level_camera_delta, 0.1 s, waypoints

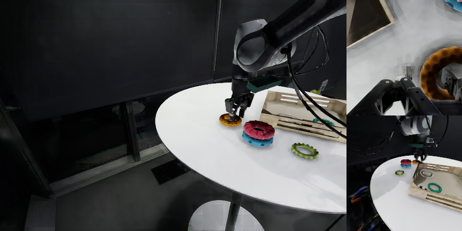R 254 343 610, 2 100 -1, -87 1 -50, 48. Camera 360, -2 47 88, 100 4 0

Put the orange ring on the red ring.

R495500502502500502484
